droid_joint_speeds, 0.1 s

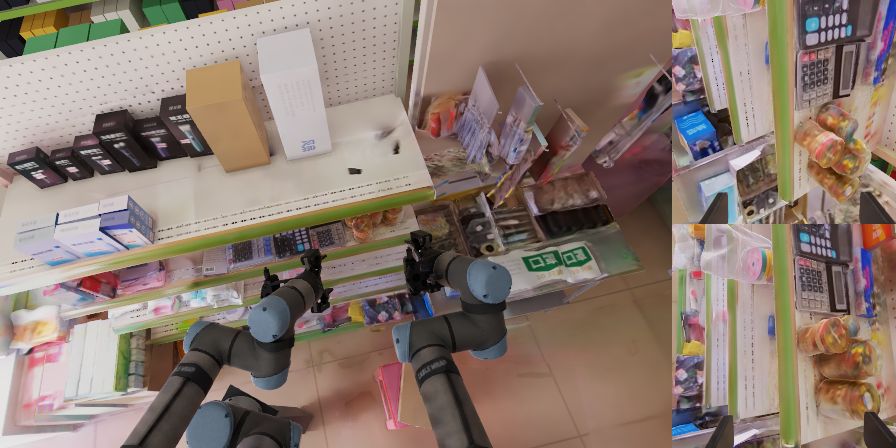R joints -54 -103 -109 -24 106 -89, 565 34 -74, 27 55 -79, 68 47 56, 88. L joints -79 -66 -143 -22 83 -110, 440 217 -73, 63 0 -77, 69 47 56, 88. Camera 190 -21 868, 37 26 -89, 43 -90 -9

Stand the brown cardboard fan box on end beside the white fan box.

[-0.02, -0.01, -0.09, 0.03, 0.00, 0.00, 0.00, -0.07, -0.09, -0.06, 0.09, 0.02, -0.05, 0.00]
